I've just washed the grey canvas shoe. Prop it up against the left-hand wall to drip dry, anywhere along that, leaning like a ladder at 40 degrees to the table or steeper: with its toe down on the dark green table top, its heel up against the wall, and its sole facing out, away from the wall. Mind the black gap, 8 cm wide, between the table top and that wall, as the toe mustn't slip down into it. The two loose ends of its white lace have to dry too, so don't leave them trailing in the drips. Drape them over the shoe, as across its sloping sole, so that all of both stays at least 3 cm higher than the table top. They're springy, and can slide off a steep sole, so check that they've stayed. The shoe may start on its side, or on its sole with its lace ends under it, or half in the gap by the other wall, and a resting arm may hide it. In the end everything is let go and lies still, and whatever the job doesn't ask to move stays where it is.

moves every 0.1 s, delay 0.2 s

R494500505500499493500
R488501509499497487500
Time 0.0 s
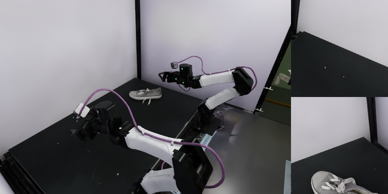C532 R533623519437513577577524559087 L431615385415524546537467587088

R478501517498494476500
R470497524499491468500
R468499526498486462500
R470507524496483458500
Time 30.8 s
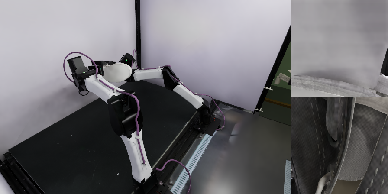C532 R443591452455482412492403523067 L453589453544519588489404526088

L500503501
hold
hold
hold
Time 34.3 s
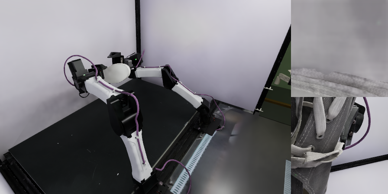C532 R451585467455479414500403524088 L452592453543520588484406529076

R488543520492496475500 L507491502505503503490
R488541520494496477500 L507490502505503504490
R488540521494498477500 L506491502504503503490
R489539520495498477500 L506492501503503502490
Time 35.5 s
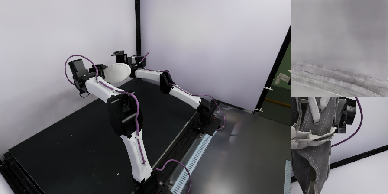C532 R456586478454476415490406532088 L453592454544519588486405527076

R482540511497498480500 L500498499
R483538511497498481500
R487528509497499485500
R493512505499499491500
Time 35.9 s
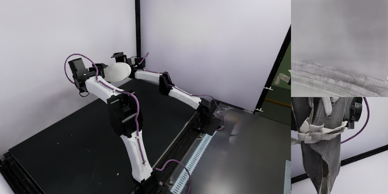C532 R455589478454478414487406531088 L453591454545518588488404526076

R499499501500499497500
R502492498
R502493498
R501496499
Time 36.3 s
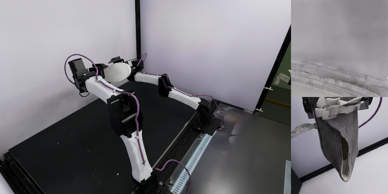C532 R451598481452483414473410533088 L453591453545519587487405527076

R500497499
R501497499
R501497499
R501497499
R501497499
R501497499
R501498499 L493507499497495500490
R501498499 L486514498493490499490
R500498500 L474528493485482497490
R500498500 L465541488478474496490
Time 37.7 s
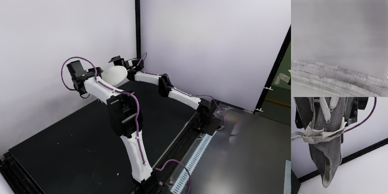C532 R451597481452483414473409533088 L445600452528533590479410539076

R497498493496499497500 L465567440461466495490
R494497487492498493500 L469565433460466496490
R490498475486496486500 L474562423458467497490
R486500463481495480500 L480559416457469498490
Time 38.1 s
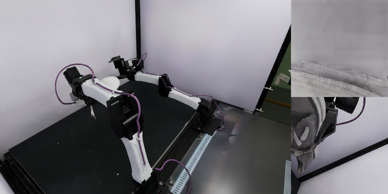C532 R451597481452483414474409533088 L434616440503560580463426557076

R490500451479495476500 L486552409456471499490
R501484443482496483500 L490548403455472499490
R505491445482497481500 L496540398454474500490
R506503449482498477500 L501535394453475500490
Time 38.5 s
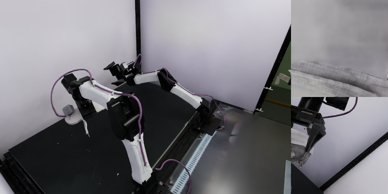C532 R446603474451480415452425545088 L428628424488582557448446567076

R510517452483499474500 L506527392452478501490
R514525452484500472500 L510520391451480501490
R522529453486501472500 L507517394452484503490
R528528454488501474500 L505515397454487504490
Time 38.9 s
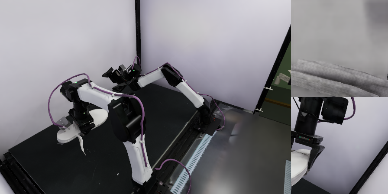C532 R449605455448477418434450555088 L426637397479596516434474570076

R533529458491501476500 L499517403456490507490
R536530461493501478500 L494518409458493509490
R538533466495500479500 L489518415460497510490
R540534468496500480500 L483517421462499512490
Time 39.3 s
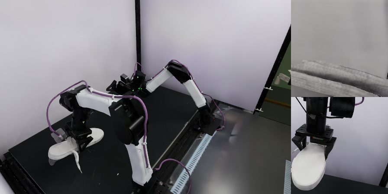C532 R457616441442483420424478561088 L426642374476595482426494567076

R536529474498499484500 L481514428464500513490
R532524478499499487500 L480511434466500513490
R521513486500499493500 L482508445469499512490
R514506491500498497500 L483505452472498511490
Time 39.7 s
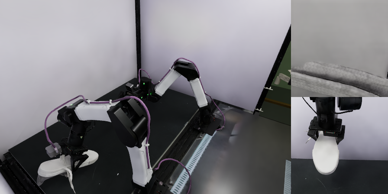C532 R468627432438493422422498562088 L422650356470586459425505566076

R509501493 L487503460476498508490
R509500493 L491505464479498506490
R510500493500497501500 L496506468481498503490
R510500493500497501500 L500507471483497501490
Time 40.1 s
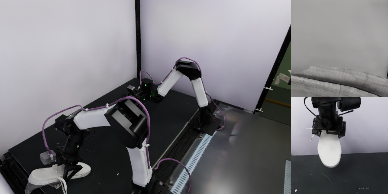C532 R470630431436495423423502564088 L417653348462577449425506566076

R509499493500497501500 L503504475484497500490
R507495494500497502500 L504503477484497499490
R505493496501497503500 L507504477484497498490
R504495498500498502500 L508504477484497498490
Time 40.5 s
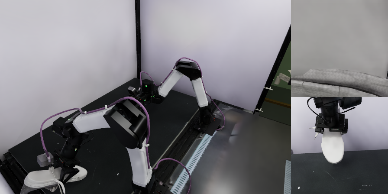C532 R471632430437497423423504563088 L414653346459575448425505566076

R502498499 L508504477484496498490
L509505477484496498490
R501502500 L508503478485496498490
R500502500 L506500482488497499490
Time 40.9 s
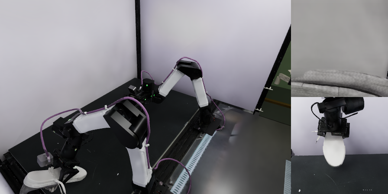C532 R472629430438495422422501562088 L414654345458574447425505566076

R500503500 L502494487491498501490
R499502500 L501491491493498502490
R499502501 L501493494494499501490
R499502501 L501495496496499501490
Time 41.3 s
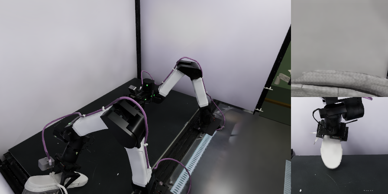C532 R472629429438495421421501562088 L416656341462570440424513564076

R499502501 L501497498
R499502501
R499502501
R499502500
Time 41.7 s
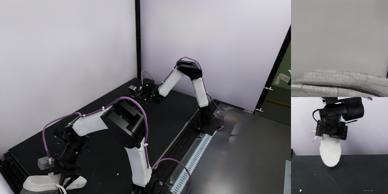C532 R472629429438495421421501562088 L416655339461567436423515562076

R499502500
R499502500
R499502500
R499502500 L499502501
L500503502
L500505502
L500506502
L500506501
L500506501
L499505501
L499505501
L499504501
L499503501
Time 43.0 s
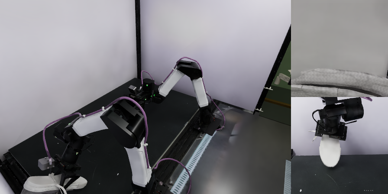C532 R472629429438495421421501562088 L416655339462567436423516562076

L499501501
hold
hold
hold
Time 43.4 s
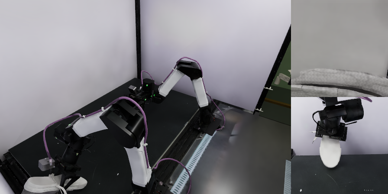C532 R472629429438495421421501562088 L416656339462567436423515562076

hold
hold
L500501501501500499514
L500501501501500499505
L500501501501500499512
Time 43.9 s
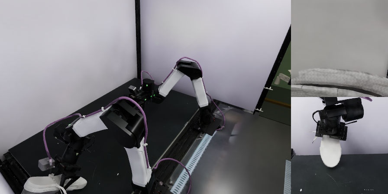C532 R472629429438495421421502562088 L416656339462567436423515562076

hold
L500501501501501499505
hold
hold
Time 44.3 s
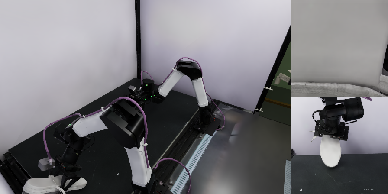C532 R472630429438495421421502562088 L416656339462567436423515562086

hold
hold
hold
hold
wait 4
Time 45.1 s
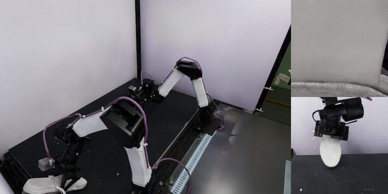C532 R472630429438495421421502562088 L416656339462567437423515562087

hold
L502497502
L503495504
L505492506
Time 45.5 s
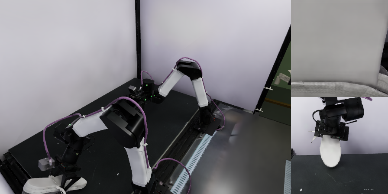C532 R472630429438495421421502562088 L416656340462568437423515563087

L507488509
L508484511
L508481512
L511478513500497502500
L513476515500497502500
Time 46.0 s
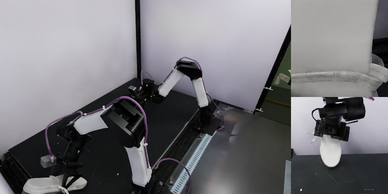C532 R472630429438495421421502562088 L417655342462568437425516564087

L517470520500497501500
L520467523499497501500
L525462525499496500500
L529462526498496499500
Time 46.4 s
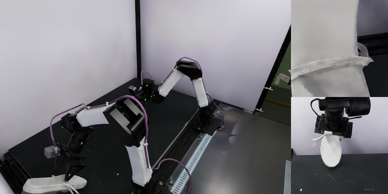C532 R472630429438495421421502562088 L419650348460568439425514565087

L529468519497495498500
L528475513496495497500
L522487502495494496500
L515494496495495496500
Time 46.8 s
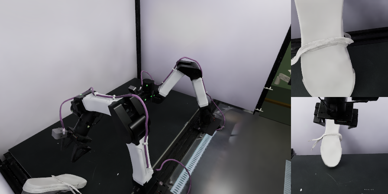C532 R472630429438495421421502562088 L424637360457569442426509566087

L510498494496496497500
L507499495497497498500
L505499496497497498500
L504500497498498498500
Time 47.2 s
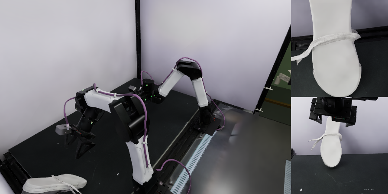C532 R472630429438495421421502562088 L428635361459568439424512564087

L503499498498498499500
L502499499
hold
hold
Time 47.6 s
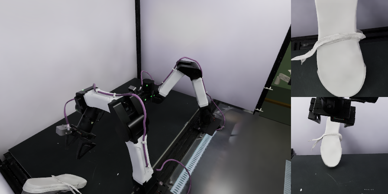C532 R472630429438495421421502562088 L428635360461568437423514563087

hold
hold
hold
hold
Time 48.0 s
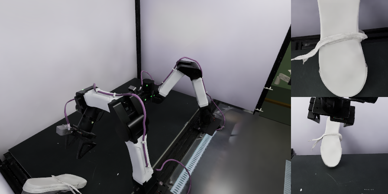C532 R472630429438495421421502562088 L429634360462567437423514562087

hold
hold
hold
hold
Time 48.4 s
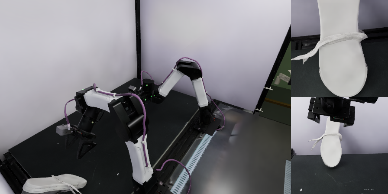C532 R472630429438495421421502562088 L429634360462567437423515562087

hold
hold
hold
hold
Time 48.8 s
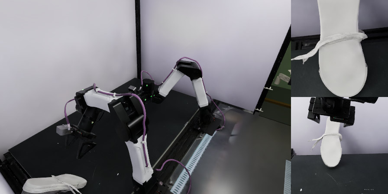C532 R472630429438495421421502562088 L429634360462567437423515562087

hold
hold
hold
hold
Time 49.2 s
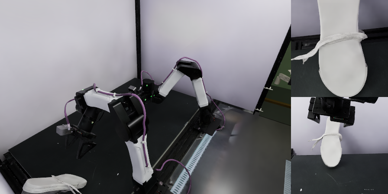C532 R472630429438495421421502562088 L429634360462567437423515562087

hold
hold
hold
hold
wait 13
done
